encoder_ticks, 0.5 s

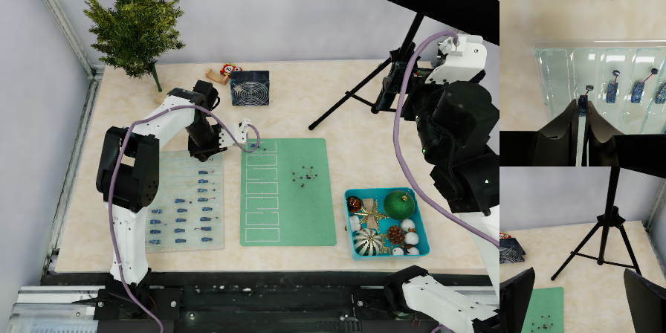R joints 21 56 78 -28 24 4, 315 -265 424, 99 -7 -11, -8 -100 -4, 86. L joints -19 122 95 -57 13 67, 391 165 38, 1 -24 -97, -100 -5 0, 9. Camera -155 16 959, 49 2 -87, 0 -100 -2
2282,2688,2937,1734,2325,2097,86,1830,3436,3125,1402,2191,2812,9

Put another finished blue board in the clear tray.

2282,2688,2937,1734,2325,2097,86,1830,3449,3124,1401,2190,2812,3
